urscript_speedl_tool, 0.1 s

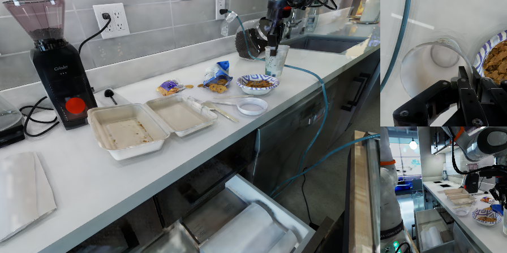R 299 181 732, 8 99 8, -57 11 -81, 5. Camera 301, -4 56 83, 100 8 0

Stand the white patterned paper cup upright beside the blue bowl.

speedl(in_tool([-0.002, 0.000, 0.026, 0.00, 0.00, 0.00]), a=5)
rq_move(254)
